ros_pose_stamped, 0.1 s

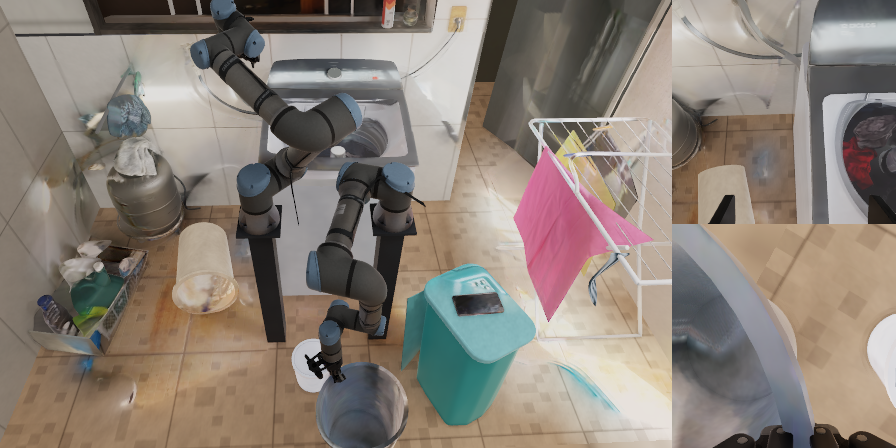R -408 -25 356, -12 -8 -99, 84 53 -14, 7. L 376 302 1262, 48 -1 -88, -3 -100 -1, 88. Camera -1206 22 2107, 68 -3 -73, -3 -100 1
right_pose: {position: {x: -0.4084, y: -0.0246, z: 0.3563}, orientation: {x: -0.483, y: -0.873, z: 0.063, w: 0.034}}
right_gripper: {position: 0.0072}
left_pose: {position: {x: 0.3764, y: 0.3021, z: 1.2621}, orientation: {x: 0.968, y: -0.015, z: 0.250, w: 0.001}}
left_gripper: {position: 0.0876}

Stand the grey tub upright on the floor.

right_pose: {position: {x: -0.4074, y: -0.0247, z: 0.3513}, orientation: {x: -0.484, y: -0.872, z: 0.064, w: 0.032}}
right_gripper: {position: 0.0000}
